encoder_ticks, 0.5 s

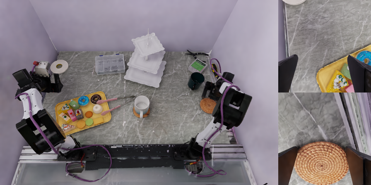R joints -29 103 60 -23 -3 -7, 326 -480 17, 39 -16 -91, -37 -93 0, 89. L joints 36 80 58 -23 33 28, 342 454 160, 80 -9 -59, -11 -99 1, 90. Camera -183 4 944, 52 -3 -86, -1 -100 2
1718,3215,2732,1788,2017,1973,89,2457,2964,2714,1787,2421,2362,90

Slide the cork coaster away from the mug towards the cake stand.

1731,3156,2659,1790,2114,2192,90,2457,2964,2714,1787,2421,2362,90
